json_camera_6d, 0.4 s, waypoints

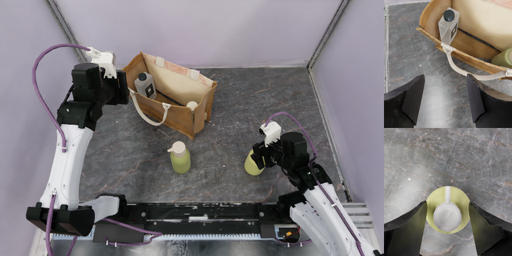R 253 89 904, -40 -29 87, 86 -45 25, 57. L -246 -126 806, 9 -50 86, 100 7 -6, 61. Camera 979, -2 -50 -87
{"right": {"position": [0.253, 0.089, 0.904], "rotation": [-0.321, -0.846, -0.426, 0.859, -0.449, 0.246], "gripper": 0.057}, "left": {"position": [-0.246, -0.126, 0.806], "rotation": [0.031, -0.864, -0.502, 0.995, 0.072, -0.063], "gripper": 0.061}}

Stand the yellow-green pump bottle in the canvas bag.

{"right": {"position": [0.252, 0.085, 0.903], "rotation": [-0.309, -0.838, -0.449, 0.863, -0.446, 0.238], "gripper": 0.058}, "left": {"position": [-0.246, -0.125, 0.806], "rotation": [0.031, -0.865, -0.500, 0.995, 0.073, -0.063], "gripper": 0.061}}
